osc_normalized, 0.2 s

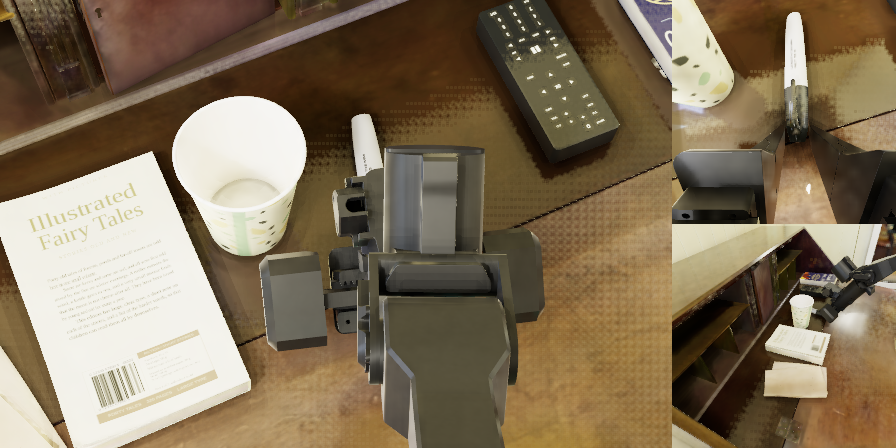R 423 -160 15, 54 -11 -84, -25 -97 -4, 20. Camera 143 -2 791, 38 -16 -91, -38 -92 0

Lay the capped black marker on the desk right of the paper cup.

[-0.003, -0.001, 0.006, 0.000, 0.000, 0.000, 0.67]
